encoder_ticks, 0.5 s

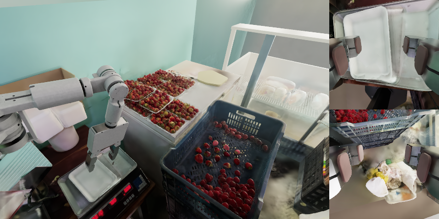R joints 76 22 -16 -105 123 119 2, 265 -514 530, 31 0 -95, 60 -78 20, 101. L joints -3 83 10 -59 95 -101 83, 510 325 180, -1 38 -93, 70 -66 -28, 102. Torso joints 362. Base. Camera 60 0 874, 78 1 -62, 1 -100 -1
2912,2304,1861,852,3447,3407,2074,101,2009,2997,2164,1377,3133,902,2989,102,362,0,0,2048

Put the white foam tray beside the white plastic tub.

2912,2304,1861,852,3447,3407,2074,101,2027,3002,2169,1391,3137,922,2997,81,362,0,0,2048
